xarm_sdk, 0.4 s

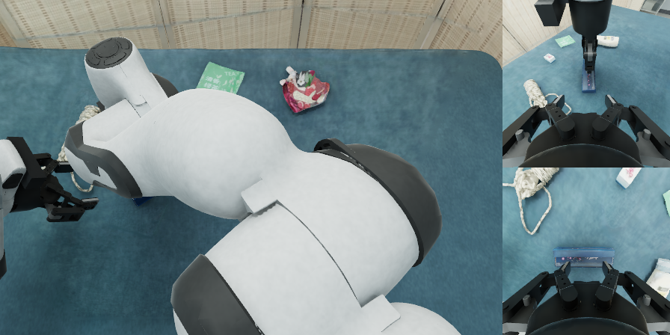R 542 126 86, -2 -1 -100, 57 -82 0, 67. L 468 255 133, 38 -53 -76, -82 -57 -1, 85. Camera 128 -59 887, 44 -1 -90, -3 -100 0
right.set_servo_cartesian([541.9, 126.0, 85.7, 179.9, 1.2, 34.8])
right.set_gripper_position(667)
left.set_servo_cartesian([467.7, 255.2, 133.4, -179.3, -40.7, -55.4])
left.set_gripper_position(848)

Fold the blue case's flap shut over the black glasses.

right.set_servo_cartesian([514.7, 109.4, 131.5, 179.7, -4.0, 35.3])
right.set_gripper_position(850)
left.set_servo_cartesian([467.7, 255.5, 133.4, -179.3, -40.7, -55.5])
left.set_gripper_position(850)
